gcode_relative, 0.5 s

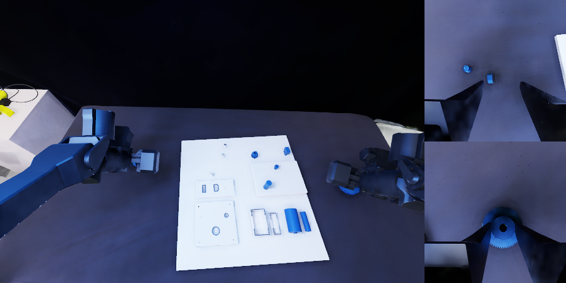R 382 -382 37, 37 -14 -92, -34 -94 0, 29. L 436 267 63, 46 1 -89, -4 -100 -3, 52. Camera 186 22 548, 55 2 -84, 1 -100 -1

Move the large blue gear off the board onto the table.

T1 G91 G1 X-5.5 Y-2.5 Z-3.9 A0.0 B0.0 C-0.4 S0.0
T2 G91 G1 X0.0 Y0.0 Z0.0 A0.0 B0.0 C0.0 S51.8
